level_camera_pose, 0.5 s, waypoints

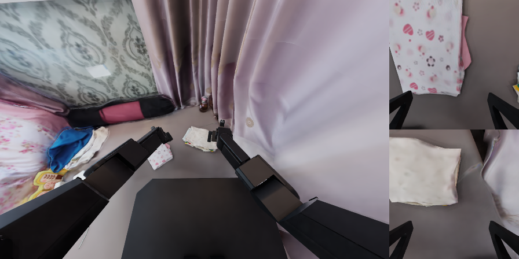R 149 644 320, 6 97 24, 98 -1 -18, 99. L -235 703 319, -7 100 4, 81 3 59, 99. Base. Camera 820, -1 85 53, 100 1 0
R537661330506597524598499482099 L441676330493600504581503559099 B500500500

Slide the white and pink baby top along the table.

R535662329504597524598500482100 L442677330493600504581503559099
